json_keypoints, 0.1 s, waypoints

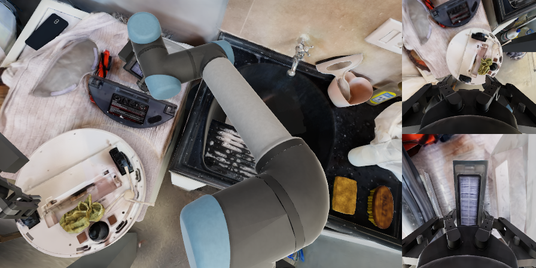R 690 76 156, 3 -2 -100, 83 -56 4, 63. L 333 305 435, -1 1 -100, -67 -74 0, 85. Camera 311 17 935, 23 -12 -97, -3 -99 12
{"right": {"points": [686.3, 78.9, 276.2, 655.6, 99.5, 154.8, 724.6, 53.3, 157.9]}, "left": {"points": [333.8, 304.5, 555.3, 297.8, 266.5, 435.2, 368.4, 344.1, 435.3]}}

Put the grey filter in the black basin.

{"right": {"points": [687.0, 79.5, 282.1, 675.0, 87.7, 161.6, 705.7, 67.2, 162.8]}, "left": {"points": [333.8, 304.5, 555.2, 297.8, 266.5, 435.2, 368.4, 344.1, 435.3]}}
